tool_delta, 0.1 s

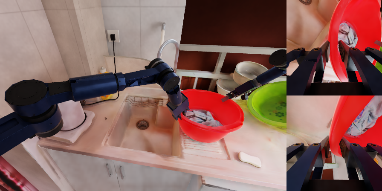R 489 494 651, -34 85 39, -87 -14 -47, 21. L 195 491 508, 34 84 41, 77 -50 39, 20. Base. Camera 868, 0 58 81, 100 1 0

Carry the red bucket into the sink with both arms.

R495502492500500500479 L502505492500500500480 B500500500
